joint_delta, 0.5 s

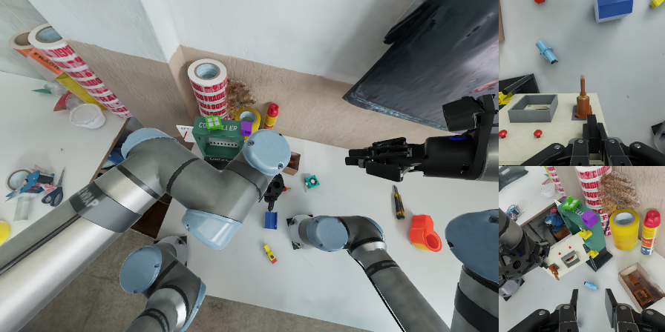R joints -98 -36 -116 -94 129 -32, 183 -293 454, 41 58 -70, 61 -75 -26, 34. L joints -134 -74 -113 -86 99 69, 193 -6 253, 7 16 -98, -92 40 0, 14. Camera 69 6 762, 37 -13 -92, -15 -99 7

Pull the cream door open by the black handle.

R500500500500500500501 L471465532487493392487
